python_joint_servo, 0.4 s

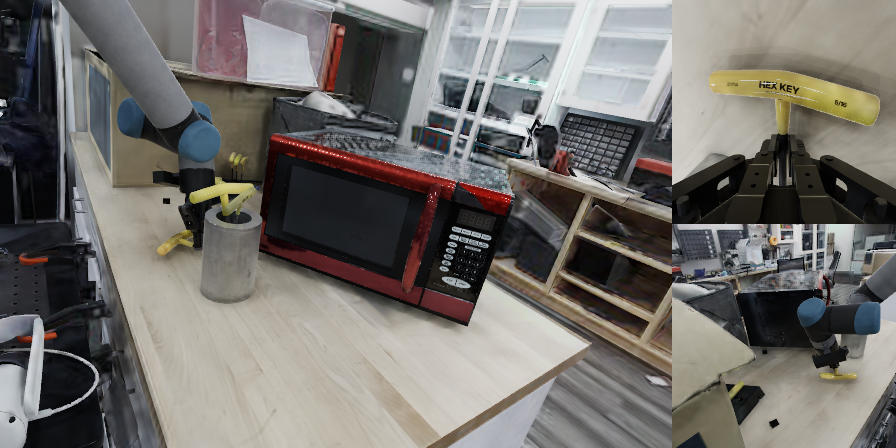R joints -164 -53 104 -130 -115 -115, 527 183 28, -4 -46 -89, 71 61 -35, 9. Camera 255 -587 439, 60 71 -37, 80 -57 19
arm.servo_j([-2.857, -0.919, 1.817, -2.277, -2.015, -2.007])
arm.gripper.move(0.009)

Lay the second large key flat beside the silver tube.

arm.servo_j([-2.852, -0.999, 1.773, -2.150, -2.006, -2.004])
arm.gripper.move(0.024)
